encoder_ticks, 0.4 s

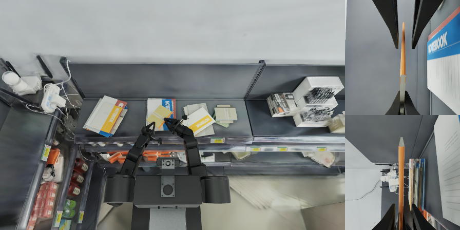R joints -12 -3 11 -104 -89 -27 43, 462 14 110, 59 81 0, 0 0 -100, 19. L joints 3 -14 -18 119 -74 -27 1, 435 89 113, 90 -44 0, 0 1 -100, 3. Camera -149 4 1238, 50 -3 -87, -1 -100 3
1906,2009,2169,862,1036,1735,2540,19,2087,1889,1839,3404,1202,1737,2055,3

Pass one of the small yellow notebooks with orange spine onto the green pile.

1904,2009,2170,862,1035,1737,2539,0,2087,1889,1839,3402,1202,1737,2055,0
